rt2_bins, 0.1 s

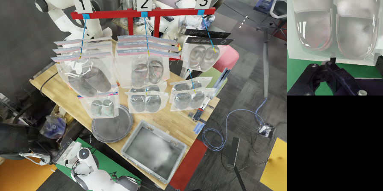R 602 529 -96, 21 25 -94, 76 -64 0, 67. Camera 190 140 1439, 49 -12 -86, -22 -98 1

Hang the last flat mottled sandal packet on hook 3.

0 128 128 129 128 128 128 61
